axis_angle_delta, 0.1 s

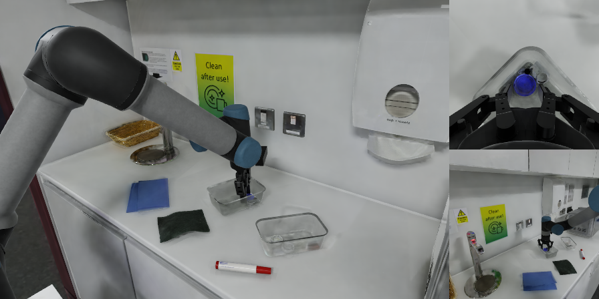R 703 -11 23, 5 -7 -100, -88 -47 -1, 46. Camera 45 -556 573, 66 63 -41, 68 -73 -3

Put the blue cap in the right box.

position: 0.2 -0.2 0.1; rotation: -0.30 -0.64 0.71 0.2; gripper: 4.6
